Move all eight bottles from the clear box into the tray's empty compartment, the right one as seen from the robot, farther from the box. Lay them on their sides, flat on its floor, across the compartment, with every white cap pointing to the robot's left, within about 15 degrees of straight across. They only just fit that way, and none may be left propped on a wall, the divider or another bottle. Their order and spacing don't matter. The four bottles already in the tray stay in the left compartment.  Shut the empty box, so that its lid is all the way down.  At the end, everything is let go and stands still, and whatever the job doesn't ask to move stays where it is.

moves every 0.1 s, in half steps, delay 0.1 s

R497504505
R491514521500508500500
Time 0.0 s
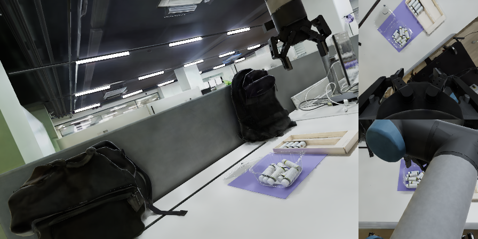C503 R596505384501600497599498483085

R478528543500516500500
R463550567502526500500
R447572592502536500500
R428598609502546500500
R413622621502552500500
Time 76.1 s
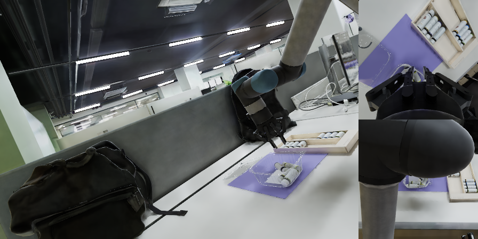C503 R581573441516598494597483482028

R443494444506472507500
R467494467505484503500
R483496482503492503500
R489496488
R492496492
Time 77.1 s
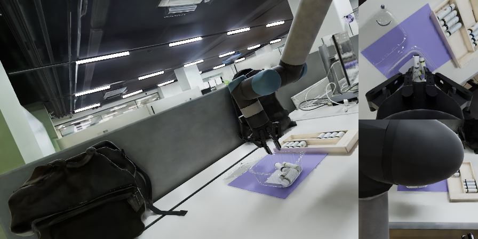C503 R573572434513599499599487494028

hold
hold
R502512501500500498472
R504524501500500498472
R504536501500500498472
R506544500
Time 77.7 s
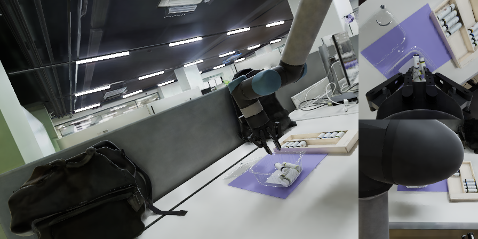C503 R573573434514599499599486494013

R506550499500500500487
R508552498
R508554498
R510554498
R510552498
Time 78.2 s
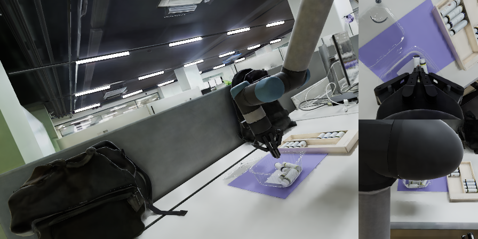C503 R574580434514599500599486494001

R510550498
R508542498
R506536499
R502528500
R498522500
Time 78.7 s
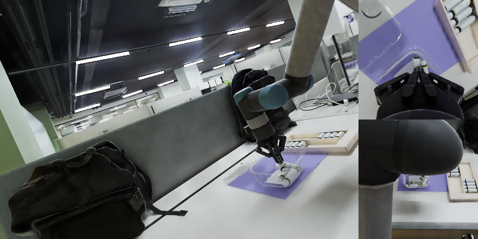C503 R574585434514599500599486494001

R490518500
R482514500
R482510500
R478508501
R475508500
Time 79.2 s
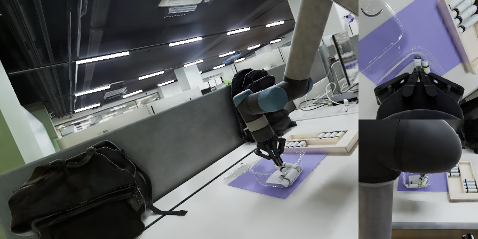C503 R572586434514599500599486494001

R477508500
R477508500
R477510500
R477510500
R482510500
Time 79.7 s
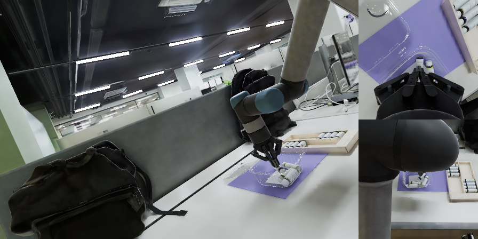C503 R569586434514599500599486494001

R487496499
R494484500
R500484498
R504486499499500502499
R504490501
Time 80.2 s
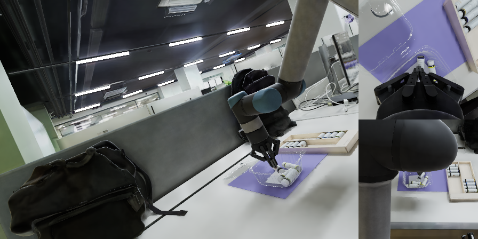C503 R568585434514599499599486494001

R506494500499500504499
R508496500500500506499
R510498500
R510500500501500506499
R511500501501500506499
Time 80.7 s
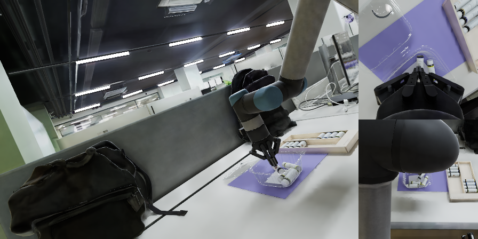C503 R569584434511599499599489494001

R511500501
R509500502501500504527
R507500502501500504527
R504500501500500502527
R502498501500500502526
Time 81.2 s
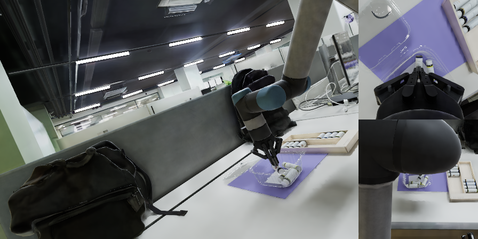C503 R570585434509600500599491494022

R502498501500500500512
hold
hold
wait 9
R496506501500504510506
R494512500500508518506
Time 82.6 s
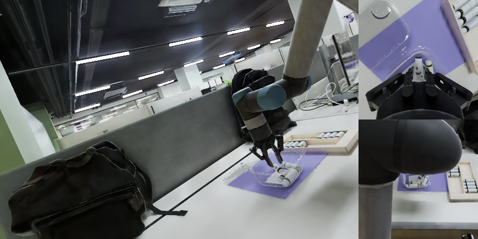C503 R570584434509600500599491494028

R494516500500510518506
R496520499500508516506
R498526499501506512500
R499530496500504506500
R501532496
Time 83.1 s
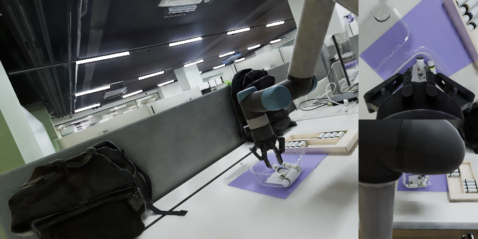C503 R569586435501600500600499491034

R503532495
R503528495
R503526495
R502520493
R502516493
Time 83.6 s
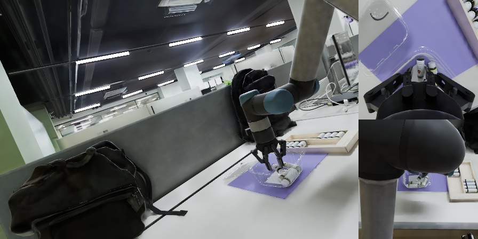C503 R569589435500600500600500490034

R502512493
R502510493
R501510496498500500466
R501508496498500500466
R501506496500500500466
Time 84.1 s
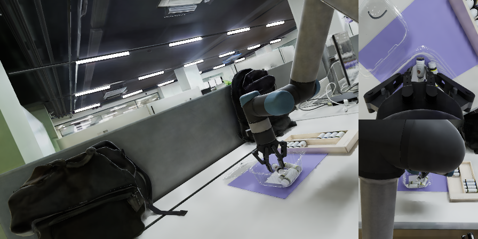C503 R569590434500600500599500490033

R501504498
R501496498500500500479
R502492500500500500479
R500462498500500500479
R500432500
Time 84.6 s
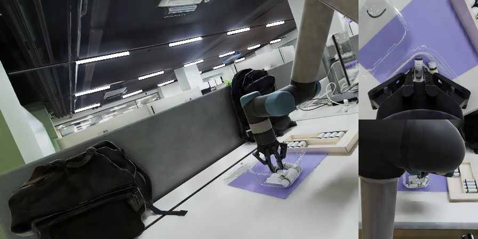C503 R569590434500600500599500490021

R500404500
R499384502
R506374507
R514368513
R512396514
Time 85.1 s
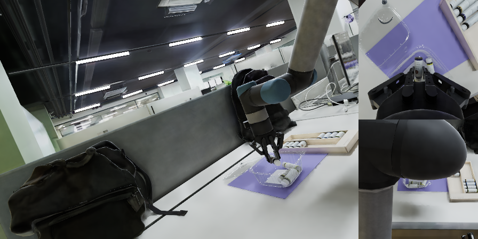C503 R570577434500600499599500490021

R509424512
R504452509
R501470506
R500480506
R499486504
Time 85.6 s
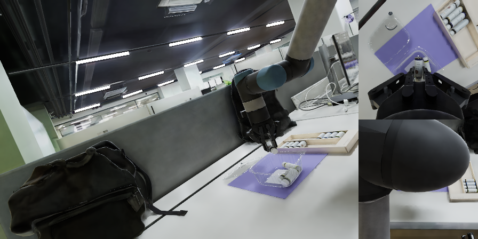C503 R571568434500600499599500490021

R499490504
R499496502
hold
hold
R500504500
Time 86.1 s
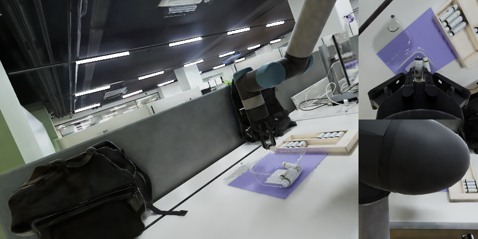C503 R571567435500600500599500490021

R500504498
R500504498
R500504498
R501504498
R501504498
R501504498
R501504498
R500504498
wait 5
R514502515497508497490
R552512551491526490490
R612526600483554480490
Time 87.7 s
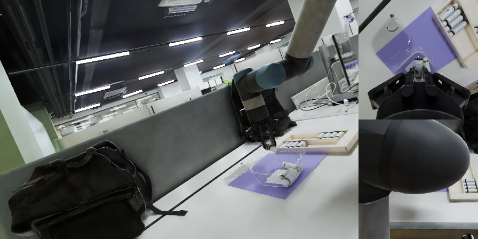C503 R572568436501600499599499488021

R681540647473584467490
R662536629476574471490
R709544644472590464490
R745550641469598458490
R703540610475578465490
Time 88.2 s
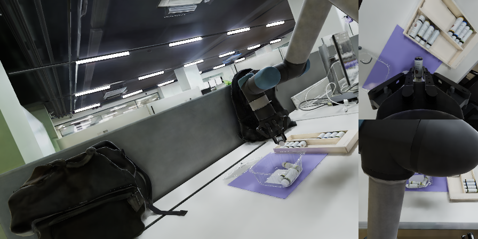C503 R596574455513598484586481453021

R726542602474582461490
R717538584474574463490
R687532565480564468490
R639522544484546477490
R587514526490528486490
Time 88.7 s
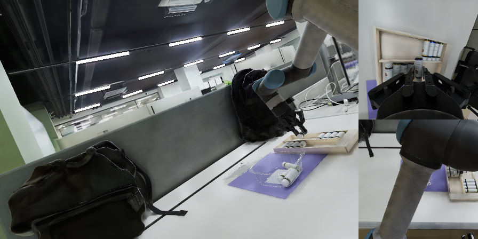C503 R627580468521591465556459428021

R549506513496516493490
R525502508497508497490
R514500505
R509498504
R505498503
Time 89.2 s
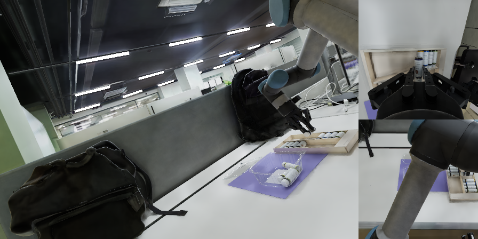C503 R633581470521590461550456426021

hold
hold
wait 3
R507508502498498507490
R514514507493498514490
R516516508491498515490
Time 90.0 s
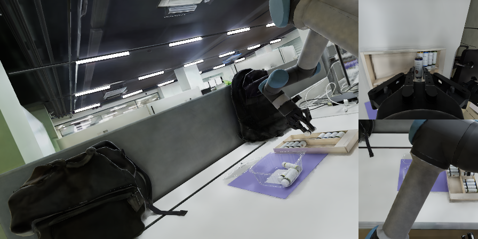C503 R634581470520590461551456426021

R515518509493500512490
R510520506494500508490
R507520504
R507520502
R506520500502500500490
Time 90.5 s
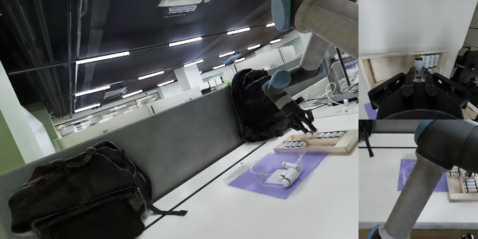C503 R636584471516589458553456427021

R504520501503500497490
R504520499506500492490
R501522498506500490490
R501522496507500488490
R499522494507500488490
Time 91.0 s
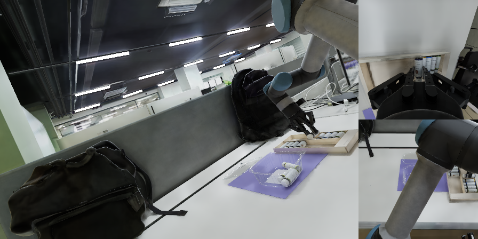C503 R636586472518590460551456426021

R499518494506500490490
R497514495503500495490
R497508497501498498514
R497504497500498498507
R495502497500498500507
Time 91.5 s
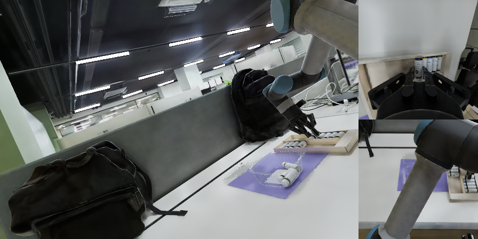C503 R637588471522590462550456425021

R495502497500498500507
R496496499
R495490503
R492476510
R490462517
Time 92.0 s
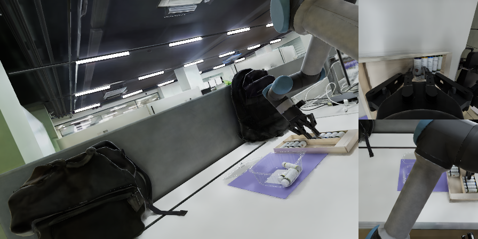C503 R636588471522590462550456426028

R489438513
R488420509
R479406499
R470398489
R474416488512540483500
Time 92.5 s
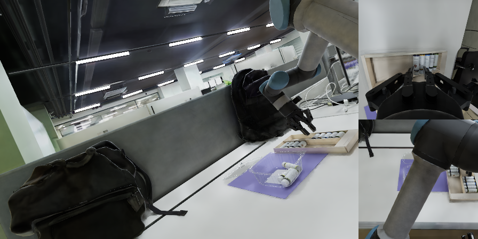C503 R634580471522590461551456426028

R479438491520578466500
R488460495529614451500
R493476498535638442500
R496484501538650437500
R499488502539656435500
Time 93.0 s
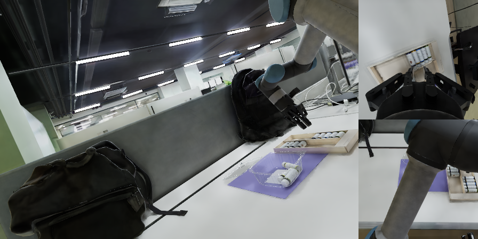C503 R632573470522590461501460408028

R499490502541660432500
R499490502541662432500
R496484499532626447500
R491478496524590463500
R491478498515556478500
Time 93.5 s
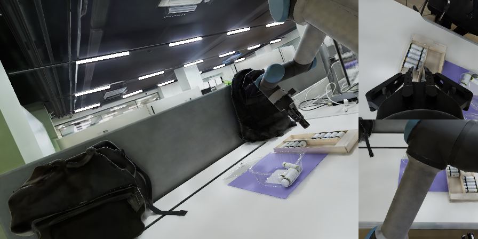C503 R631573470522589461429487430028

R493480498509530487500
R496484499505514495500
R496488501503506497500
R498490500
R498490500
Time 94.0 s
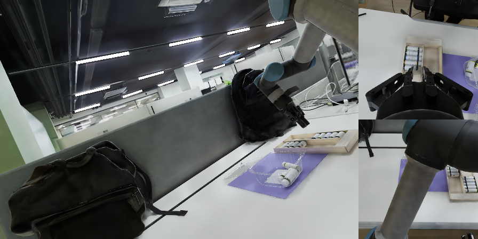C503 R631571470522590462421494439028

R498492500
R500494500
hold
hold
hold
